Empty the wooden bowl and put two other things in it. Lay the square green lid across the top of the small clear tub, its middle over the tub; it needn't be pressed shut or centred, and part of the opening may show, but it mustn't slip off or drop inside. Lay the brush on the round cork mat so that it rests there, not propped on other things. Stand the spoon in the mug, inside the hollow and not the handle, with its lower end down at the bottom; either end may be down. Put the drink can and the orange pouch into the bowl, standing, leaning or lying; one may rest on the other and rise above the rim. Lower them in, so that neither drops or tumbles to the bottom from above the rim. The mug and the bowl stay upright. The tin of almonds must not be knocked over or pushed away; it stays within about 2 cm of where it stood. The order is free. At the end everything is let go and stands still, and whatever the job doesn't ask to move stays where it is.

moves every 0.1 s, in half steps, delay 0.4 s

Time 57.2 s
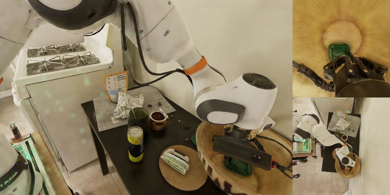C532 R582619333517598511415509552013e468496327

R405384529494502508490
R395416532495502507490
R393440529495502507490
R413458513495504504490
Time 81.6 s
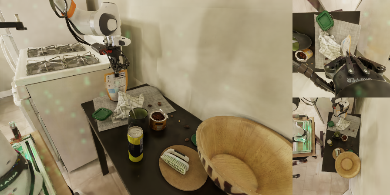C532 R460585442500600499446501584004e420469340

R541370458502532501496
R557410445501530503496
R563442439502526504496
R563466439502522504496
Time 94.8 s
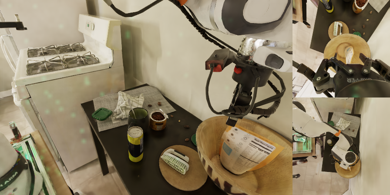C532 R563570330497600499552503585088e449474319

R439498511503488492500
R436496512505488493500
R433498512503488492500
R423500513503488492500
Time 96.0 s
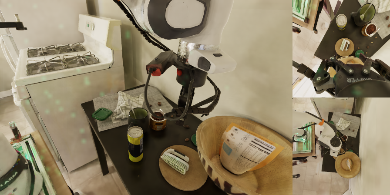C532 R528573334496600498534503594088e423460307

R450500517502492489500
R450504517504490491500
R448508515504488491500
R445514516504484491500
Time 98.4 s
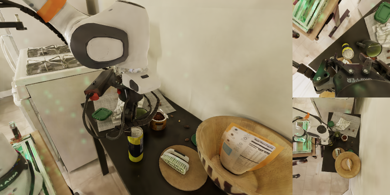C532 R490588338496600498509502600088e402458293

R511496498
R507500497
R502504497
R499504497
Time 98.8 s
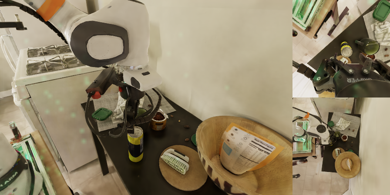C532 R492586340499600500509500600088e402458293

R499506497
R498504499
R500504500
hold
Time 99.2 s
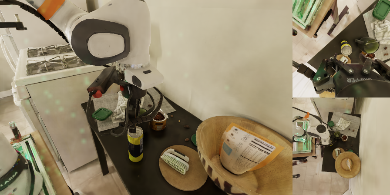C532 R493585339500600500509500600088e402458293

hold
hold
hold
hold
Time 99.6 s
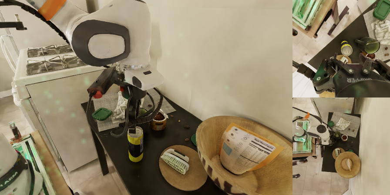C532 R493586339500600499509501600088e402458294

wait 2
R496522499
R493540500
R493552500
R494546501
R493544503
R495540504
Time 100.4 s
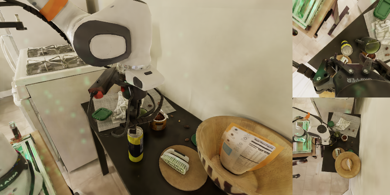C532 R493587339499600499509501600088e403458295

R495536504505502496500
R494534505505502496500
R494530505505502496500
R494528505507502497500
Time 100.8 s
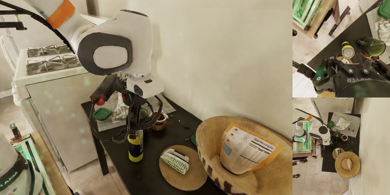C532 R493592339498600497509503600088e407458298

R494526505507502497500
R494526505506502499500
R495520504
R495514504
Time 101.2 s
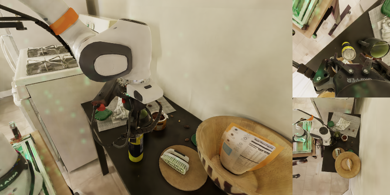C532 R493596339499600497509503600088e410458300

R495510504505502496500
R497506505505502496500
R497506505505502496500
R494506505505502496500
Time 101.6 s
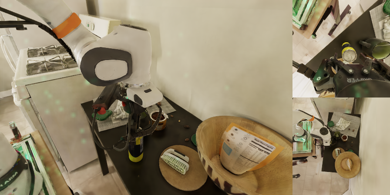C532 R493599339498600497509503600088e412458301

R493506503
R493504503
R496500502
R498496503
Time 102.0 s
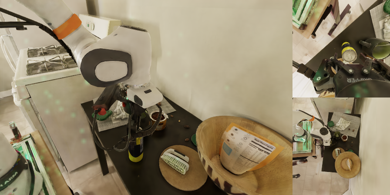C532 R493599339499600497509503600088e412458301

R498496503
R499496502
R499496502
R499496502
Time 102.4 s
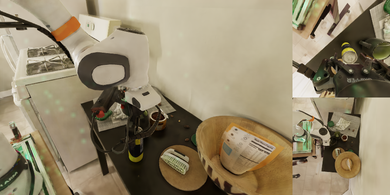C532 R492600339500600499510501600088e412458301

R498496499
hold
hold
R498500499499500502460
R498500499499500502460
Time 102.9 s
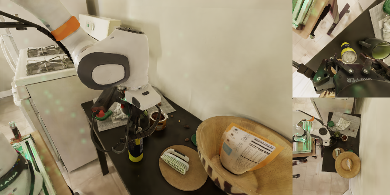C532 R492600339500600499510501600088e412458301

R498500499499500502460
R498500499499500502460
R498500499499500502460
R498500499499500502460
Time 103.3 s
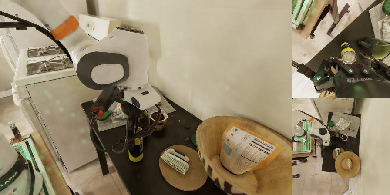C532 R492600339500600499510501600080e412458301

R498500499499500502460
R498500499499500502460
hold
hold
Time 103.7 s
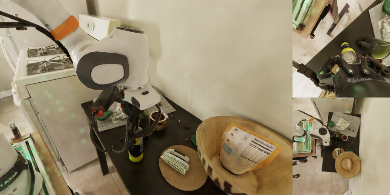C532 R492600339500600499510501600058e412458301

hold
hold
hold
hold
hold
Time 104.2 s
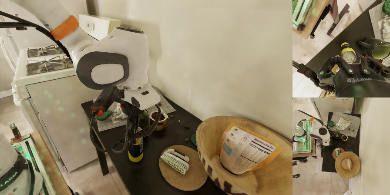C532 R492600339500600499510501600058e412458301

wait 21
R502472501
R502442501
R511404498501494498490
R519370494502488497490
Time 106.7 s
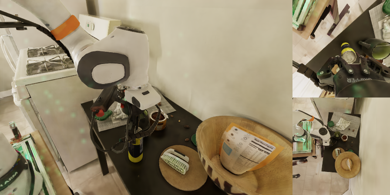C532 R492600339499600499510501600058e411458301

R529346486502482497490
R535334478502476497490
R555342465501472496490
R575356457501470496490
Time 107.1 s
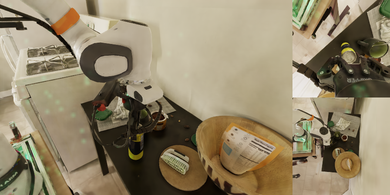C532 R493594340498600498509502600058e409458299

R588392453499472497490
R593422450497476498490
R593446452496480499490
R573470465496486499490
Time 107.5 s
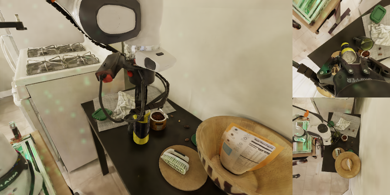C532 R499572340498600500498500600058e401458293

R576478467494486501490
R583480467497486501490
R594476465499486502490
R578478471499490502490
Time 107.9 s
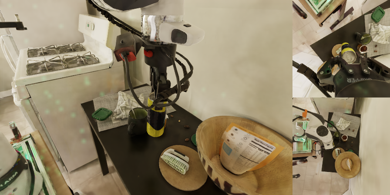C532 R511559334500600501487499599058e403458292

R582480469499490502490
R585482468499488502490
R595480464499488502490
R579484467499490502490
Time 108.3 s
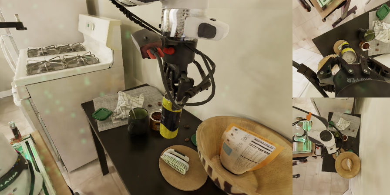C532 R521557331500600500481500598058e410458297

R585486464497490501490
R590488465497488501490
R600486460498488499490
R583488464500490500490
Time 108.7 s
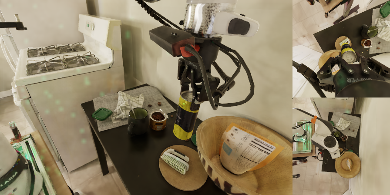C532 R532555328500600500476500597058e418459302

R585496461497490501490
R589502459497486501490
R598504456497484501490
R583502460498488499490
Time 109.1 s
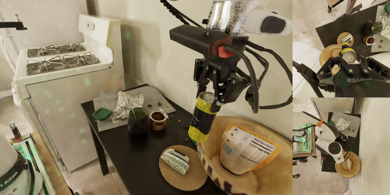C532 R543554325500600500471500596058e427462308

R582516459498486499490
R580530461498484499490
R586540460497482501490
R568530464497486501490
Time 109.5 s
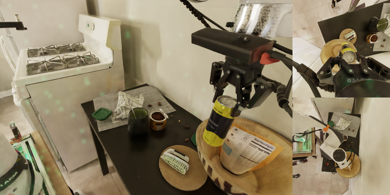C532 R554555321500600500465500594058e436465313

R559544467498486499490
R549556475498484499490
R546568476499482497490
R540552477501488496490
